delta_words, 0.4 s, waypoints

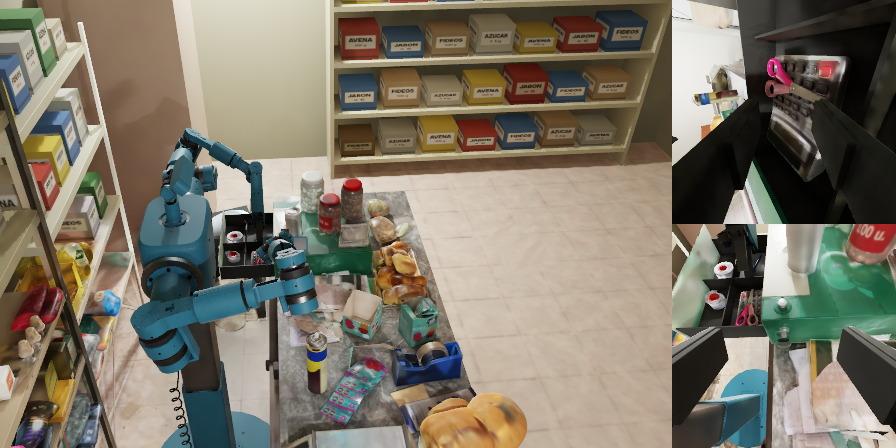R -175 1296 1677, -10 67 73, 100 6 8, 72. L -296 1430 1923, 10 53 -84, -7 85 53, 34. Camera 1530, 0 58 81, 100 0 0

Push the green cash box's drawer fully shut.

R right 0 open 1 L left 23 up 65 away 16 tipaway 1 cw 1 close 1
